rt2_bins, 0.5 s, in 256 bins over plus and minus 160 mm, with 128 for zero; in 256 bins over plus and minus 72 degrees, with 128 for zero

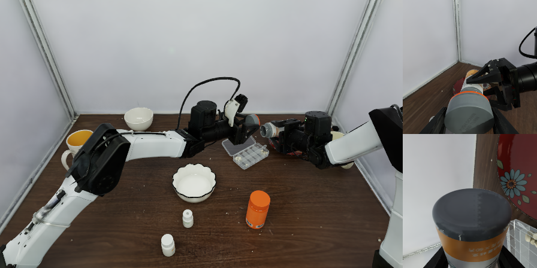R 492 -254 107, 84 43 -32, -33 -5 -94, 52. L 461 -161 162, 45 -89 -9, -89 -45 1, 50. Camera -193 -8 648, 78 1 -63, 1 -100 0

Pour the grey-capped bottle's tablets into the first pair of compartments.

0 129 127 128 128 128 127 222 129 128 129 128 127 128 230
